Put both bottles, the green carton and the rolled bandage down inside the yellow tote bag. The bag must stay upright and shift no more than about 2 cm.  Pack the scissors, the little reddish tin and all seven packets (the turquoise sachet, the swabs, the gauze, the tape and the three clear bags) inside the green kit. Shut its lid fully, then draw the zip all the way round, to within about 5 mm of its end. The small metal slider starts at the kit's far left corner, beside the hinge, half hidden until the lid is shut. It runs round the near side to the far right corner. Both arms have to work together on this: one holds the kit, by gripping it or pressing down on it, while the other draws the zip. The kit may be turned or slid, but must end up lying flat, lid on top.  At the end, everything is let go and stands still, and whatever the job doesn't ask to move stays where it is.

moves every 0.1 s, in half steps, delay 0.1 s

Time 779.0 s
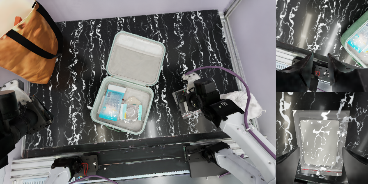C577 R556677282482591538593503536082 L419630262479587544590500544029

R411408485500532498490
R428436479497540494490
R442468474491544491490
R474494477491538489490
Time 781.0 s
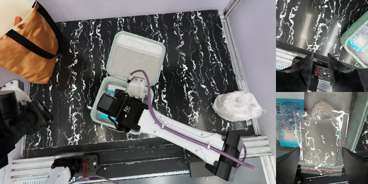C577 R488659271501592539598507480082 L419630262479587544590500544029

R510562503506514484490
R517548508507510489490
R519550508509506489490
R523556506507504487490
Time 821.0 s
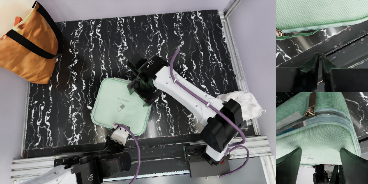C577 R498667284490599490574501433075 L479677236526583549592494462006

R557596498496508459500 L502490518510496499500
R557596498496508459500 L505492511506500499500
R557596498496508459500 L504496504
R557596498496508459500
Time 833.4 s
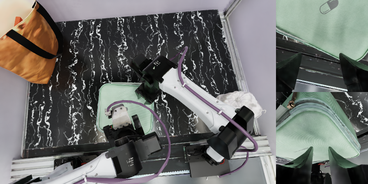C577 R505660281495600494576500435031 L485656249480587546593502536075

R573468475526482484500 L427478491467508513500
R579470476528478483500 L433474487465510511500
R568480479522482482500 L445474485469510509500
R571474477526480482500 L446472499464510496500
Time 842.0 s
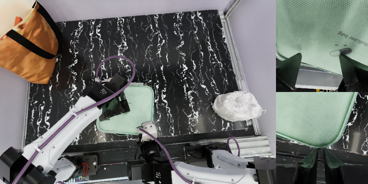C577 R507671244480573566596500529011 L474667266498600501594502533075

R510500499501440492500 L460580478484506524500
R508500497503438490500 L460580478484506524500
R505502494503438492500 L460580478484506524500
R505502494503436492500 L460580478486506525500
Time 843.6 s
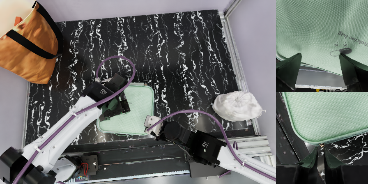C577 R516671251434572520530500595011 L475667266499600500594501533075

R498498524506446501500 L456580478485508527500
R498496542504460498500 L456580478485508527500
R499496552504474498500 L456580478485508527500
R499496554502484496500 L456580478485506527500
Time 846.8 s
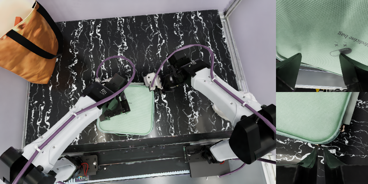C577 R518671294434573482474501597011 L475667266499600501594501533075

R489496525504500504500 L456580478485506527500
R489496525504500504500 L456580478485508527500
R489496525504500504500 L456580478485508527500
R492496521504500504500 L456580478485506527500
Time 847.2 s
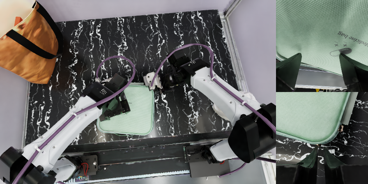C577 R517671295434573482474500597011 L475667266499600501594501533075

R494496516 L456580478485506527500
R497496510 L456580478485506527500
R497496508 L456580478485506527500
R497496506 L456580478485508527500
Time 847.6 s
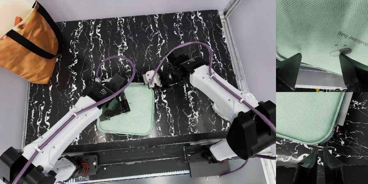C577 R517671296434573482474500597011 L475667266499600501594501533075

R498496504 L456580478485508527500
R498496504 L456580478485506527500
R498496504 L456580478485506527500
R498496504 L456580478485506527500
R498496504 L456580478485508527500
R498496504 L456580478485508527500
R500496502 L456580478485506527500
L456580478485506527500
L456580478485506527500
L456580478485508527500
R500498500502500502513 L456580478485508527500
R502498500502500502513 L456580478485506527500
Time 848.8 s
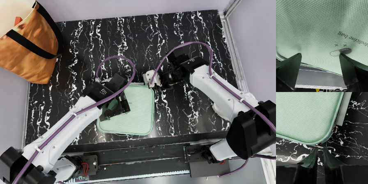C577 R516671297433572483474499596012 L475667266499600501594501533075

R514488499500500500511 L456580478485506527500
R525480490 L456580478485506527500
R533472487494500497500 L456580478485506527500
R540466480490498495500 L456580478485506527500
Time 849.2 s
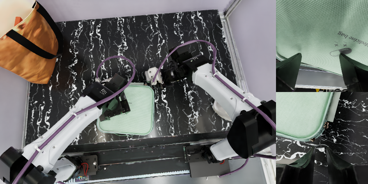C577 R518669301431571487475493597023 L475667266499600501594501533075

R529474469479510490507 L456580478485508527500
R518480462468522483507 L456580478485508527500
R508490457460532478505 L456580478485506527500
R509494455454540473500 L456580478485506527500
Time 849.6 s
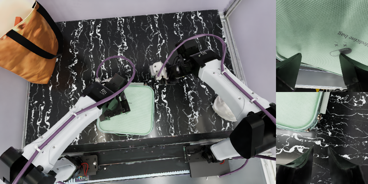C577 R521664304431571490480494598029 L475667266499600501594501533075

R510498457453544469500 L456580478485506527500
R510502457451546467500 L456580478485508527500
R510506457449548465500 L456580478485506527500
R512510459447550463500 L456580478485506527500
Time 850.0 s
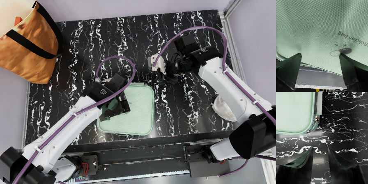C577 R521660304433574493498508600029 L475667266499600501594501533075

R514518457445550462500 L456580478485506527500
R514524457443550462500 L456580478485508527500
R516530455444550460500 L456580478485508527500
R514528455444550460500 L456580478485506527500
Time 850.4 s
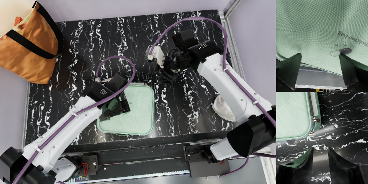C577 R521657304438579495521523595029 L475667266499600501594501533075

R512526455446550460500 L456580478485506527500
R512524455448550461500 L456580478485506527500
R512524457450550461500 L456580478485508527500
R512524459452552461500 L456580478485508527500
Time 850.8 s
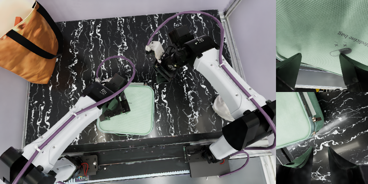C577 R520656304445583494543535583029 L475667266499600501594501533075

R510530459454554461500 L456580478485506527500
R510534459456554461500 L456580478485506527500
R510538461459556464500 L456580478485506527500
R510536465465558466500 L456580478485508527500
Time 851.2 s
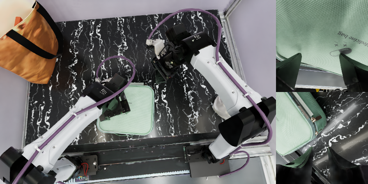C577 R520656303451587494564541566029 L475667266499600501594501533075

R511534467469560467500 L456580478485506527500
R511534469471560467500 L456580478485506527500
R511536467473560467500 L456580478485506527500
R512536465473560469500 L456580478485508527500
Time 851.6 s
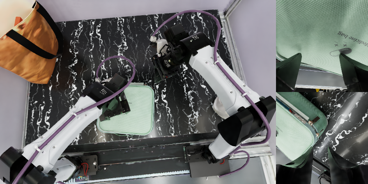C577 R519657304456590498581541543029 L475667266499600501594501533075

R514536463475560469500 L456580478485508527500
R513530465477560470500 L456580478485506527500
R515526467479562470500 L456580478485506527500
R513522467481562470500 L456580478485506527500
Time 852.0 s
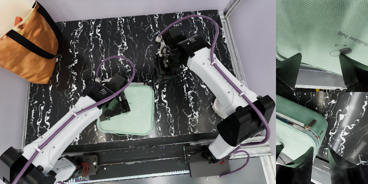C577 R519660303463593500591537517029 L475667266499600501594501533075

R515522467481562470500 L456580478485508527500
R515522467481562470500 L456580478485508527500
R517524468481562468500 L456580478485506527500
R519526468481562468500 L456580478485506527500
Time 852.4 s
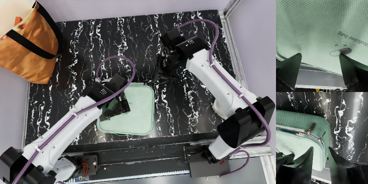C577 R518660304468595504594532489029 L475667266499600501594501533075

R519526466481560468500 L456580478485506527500
R522528462479562468500 L456580478485508527500
R524528460479562466500 L456580478485508527500
R526530458477562466500 L456580478485506527500
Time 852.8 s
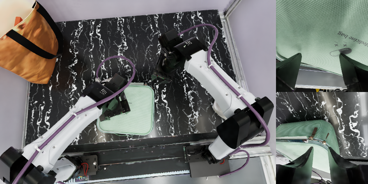C577 R517661305475597507589526464029 L475667266499600501594501533075

R528532459475562463500 L456580478485506527500
R528532459475562463500 L456580478485506527500
R530534461475562463500 L456580478485508527500
R528534465477562464500 L456580478485508527500
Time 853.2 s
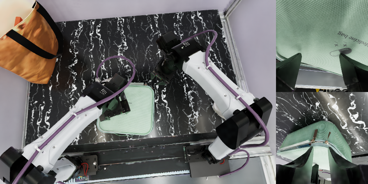C577 R517661304482598506578518440029 L475667266499600501594501533075

R525532466479546466500 L456580478485506527500
R525532468483530470500 L456580478485506527500
R525530470485516472500 L456580478485506527500
R525532468486510475500 L456580478485506527500
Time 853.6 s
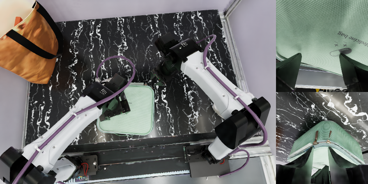C577 R517662304487599505565512425029 L475667266499600501594501533075

R525530468486506475500 L456580478485506527500
R525530468488504475500 L456580478485508527500
R525528470488502477500 L456580478485508527500
R522520478492502483500 L456580478485506527500
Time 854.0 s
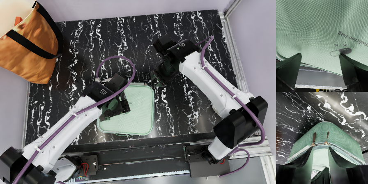C577 R518663302492600503563507423029 L475667266499600501594501533075

R517512486493502489500 L456580478485506527500
R513506491497500494500 L456580478485506527500
R507506493 L456580478485508527500
R504504496 L456580478485506527500
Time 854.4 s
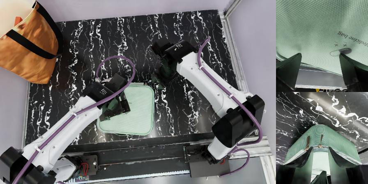C577 R520665300498600500563501422029 L475667266499600501594501533075

R500504496 L456580478485508527500
R500504496 L456580478485506527500
R500504498 L456580478485508527500
L456580478485506527500
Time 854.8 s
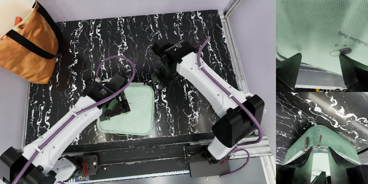C577 R521665300499600499563500422029 L475667266499600501594501533075

L456580478485506527500
L456580478485506527500
R498512502500496502500 L456580478485508527500
R496522500500492502500 L456580478485508527500
R496528502500488502500 L456580478485506527500
R494526503502488502500 L456580478485506527500
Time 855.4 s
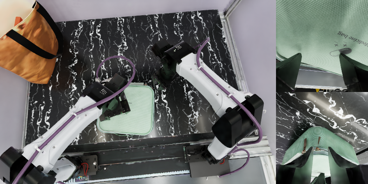C577 R521667299500600498564499423029 L475667266499600501594501533075

R489522505502490504500 L456580478485506527500
R486518501504492504500 L456580478485506527500
R484516498504494504500 L456580478485506527500
R480516496502494504500 L456580478485508527500
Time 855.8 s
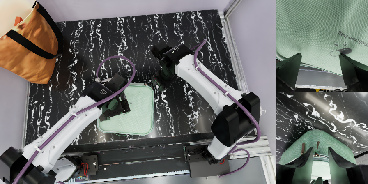C577 R521671299500600498566499425029 L475667266499600501594501533075

R480510498502494504500 L456580478485506527500
R484506498502494502500 L456580478485506527500
R488504499 L456580478485506527500
R492502501500498502484 L456580478485508527500
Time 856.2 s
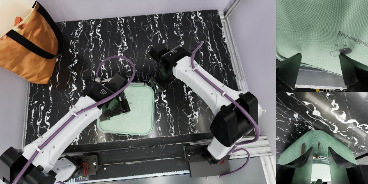C577 R520672298499600499568500426029 L475667266499600501594501533075

R492502501500498502484 L456580478485508527500
R492502501500498502489 L456580478485508527500
R496500498 L456580478485506527500
R496498498 L456580478485506527500
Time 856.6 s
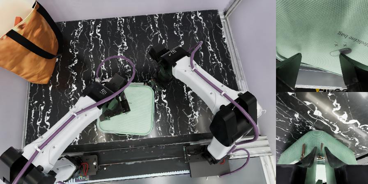C577 R519673299499600499568500427014 L475667266499600501594501533075

R496496500 L456580478485506527500
R496496500 L456580478485508527500
R496496500 L456580478485506527500
R496496500 L456580478485506527500
R496496500 L456580478485506527500
R498496500 L456580478485508527500
L456580478485508527500
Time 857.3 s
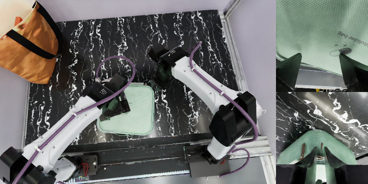C577 R519673298499600499569500427014 L475667266499600501594501533075

R500498502 L456580478485506527500
R500498504 L456580478485506527500
R500498504 L456580478485506527500
R502498504 L456580478485506527500
R500498504 L456580478485508527500
R500498504 L456580478485506527500
L456580478485506527500
L456580478485506527500
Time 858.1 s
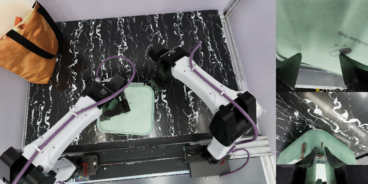C577 R519672298498600499569500427014 L475667266499600501594501533075

L456580478485508527500
R500500502500490500500 L456580478485508527500
R498500502500482500500 L456580478485506527500
R498498504500472500500 L456580478485506527500
R498498502500468500500 L456580478485506527500
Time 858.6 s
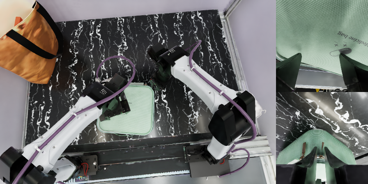C577 R518672299498600499571500430014 L475667266499600501594501533075

R493498505500462500500 L456580478485508527500
R487500509500458500500 L456580478485508527500
R483500510500454502500 L456580478485506527500
R479500510500452502500 L456580478485506527500
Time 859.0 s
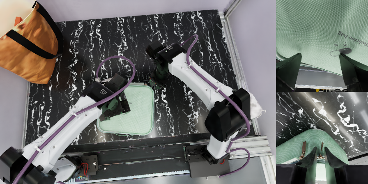C577 R518672300499600498582499442014 L475667266499600501594501533075

R479498508500452502500 L456580478485506527500
R477498506500452502500 L456580478485508527500
R471498505500458502500 L456580478485508527500
R470498503500466502500 L456580478485506527500
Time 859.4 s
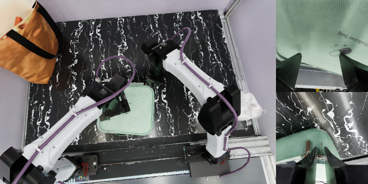C577 R515673302499600497592499461014 L475667266499600501594501533075

R472500501500474502500 L456580478485506527500
R472500499502482502500 L456580478485506527500
R476500500502488502500 L456580478485506527500
R476500502502492502500 L456580478485506527500
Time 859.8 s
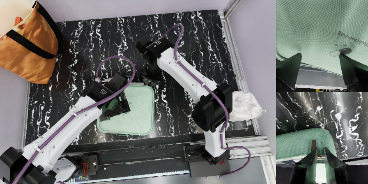C577 R512673303500600497596500472014 L475667266499600501594501533075

R476500504504494504500 L456580478485506527500
R473500505504494504500 L456580478485506527500
R478500504504496504500 L456580478485508527500
R480500504504496504500 L456580478485506527500
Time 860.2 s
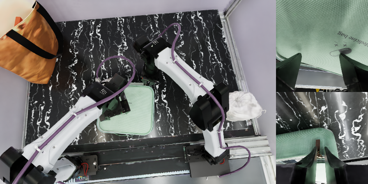C577 R509673304499600497596500474014 L475667266499600501594501533075

R486500501 L456580478485506527500
R488500501 L456580478485506527500
R488500501 L456580478485506527500
R488500501 L456580478485506527500
R488500501 L456580478485506527500
R490500501 L456580478485506527500
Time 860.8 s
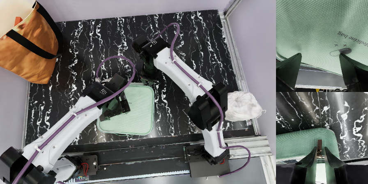C577 R509673304499600498597500474014 L475667266499600501594501533075

R492500499 L456580478485506527500
R492500499 L456580478485506527500
R492500499 L456580478485506527500
R492500501 L456580478485506527500
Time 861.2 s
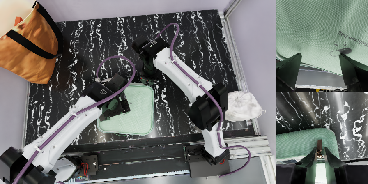C577 R509673304499600498597500475014 L475667266499600501594501533075

R494500501 L456580478485506527500
R494500501 L456580478485506527500
R494500501 L456580478485506527500
R494500501 L456580478485506527500
R494500501 L456580478485506527500
R494500501 L456580478485506527500
R494500501 L456580478485506527500
R494500501 L456580478485508527500
R494500501 L456580478485506527500
R494500501 L456580478485506527500
R494500501 L456580478485506527500
R494500501500500502493 L456580478485506527500
R494500501500500502493 L456580478485506527500
R494500501500500502495 L456580478485506527500
R492498501 L456580478485506527500
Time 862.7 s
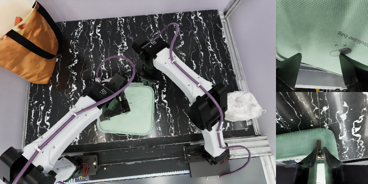C577 R509673304500600498597499476011 L475667266499600501594501533075

R492500501 L456580478485506527500
R492500501 L456580478485508527500
R492500501 L456580478485508527500
R492500501 L456580478485506527500
R492500501 L456580478485506527500
R492500501 L456580478485506527500
R492500501 L456580478485506527500
R492500501 L456580478485506527500
R492500501 L456580478485506527500
R492500501 L456580478485508527500
R496498502500502504513 L456580478485508527500
R500498500500500502513 L456580478485506527500
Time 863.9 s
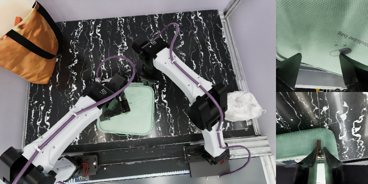C577 R509673304500600498597499476012 L475667266499600501594501533075

R501472514500500502511 L464564474484506521500
R512446525 L471548471483506514500
R520422538500502500500 L478534474485506511500
R531404549506504505500 L486520475487506505500
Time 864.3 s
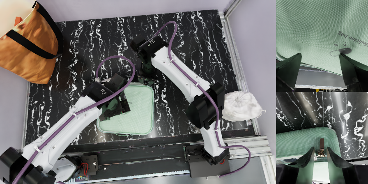C577 R507671305499600498597500477025 L474667266499600501594500534075

R545396549513504509500 L492508477490508501500
R566402543513504507500 L496498480492508499500
R581446518503504494500 L496470480492508499500
R574462503499502488500 L496442480492508499500
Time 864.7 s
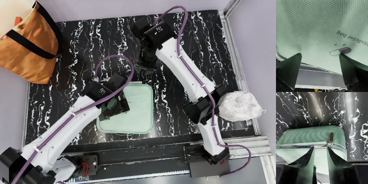C577 R503659314487599507596515477025 L474667266499600501594500534075

R561464496499502488500 L496440480492508499500
R553464491499500488500 L481430464492508499500
R553466493501502488500 L465434444490508501500
R553470493499502488500 L458432434488508503500
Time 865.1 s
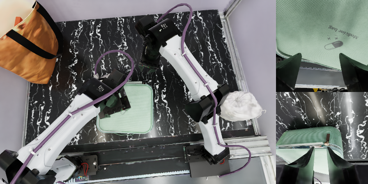C577 R506657315487599507596515477025 L475662268500600502594499534075

R549472493499502488500 L466436442492510499500
R543478496499502490500 L469438447494510499500
R530486499501502492500 L471446451494510499500
R516496498 L472448453494510499500
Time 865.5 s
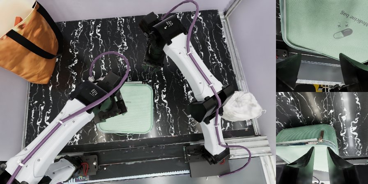C577 R511654314490599507596511476025 L472656263499600501594501534075

R504502496 L474448457494510497500
R498506498 L476450459496510498500
R498512498 L476452461496510498500
R496514496 L476454461496510498500
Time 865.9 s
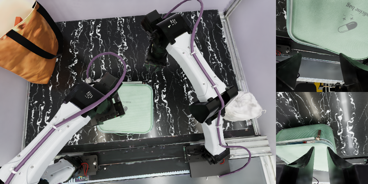C577 R512652314491599508597511476025 L470653261499600500594501534075

R496514496 L476454461496510498500
R496512498 L477458464496510498500
R496506500 L479462468494508497500
R496504500 L481468470494508497500
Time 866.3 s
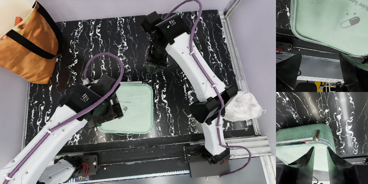C577 R513653314492599507597509476025 L469651259499600500594501534075

R498504500 L483470472496508498500
R498504502 L484472474496508498500
R498504502 L484472474496508498500
R498502502 L486474477496508498500
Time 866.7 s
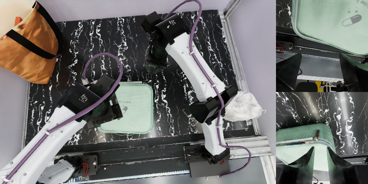C577 R513653314492599506597509476025 L468650258498600500594502533075

R496502502 L490482481496506498500
R498502502 L495492487494504497500
L501500494
L504504498
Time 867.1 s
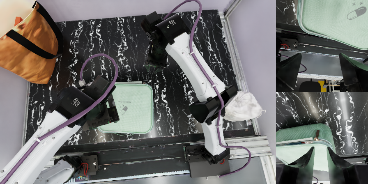C577 R513653314492599506597509476025 L466646256499600499595502530075

L506504501
L506504503
L504504502
L504504504
